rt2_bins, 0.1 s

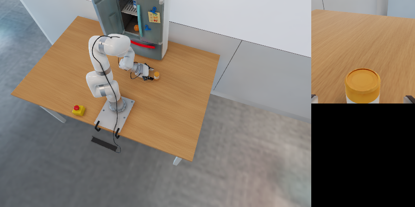R 358 -158 53, 33 -78 -53, -92 -38 -1, 89. Camera -451 -514 1257, 42 17 -89, 37 -93 -1

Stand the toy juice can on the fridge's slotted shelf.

0 130 123 126 125 126 128 59
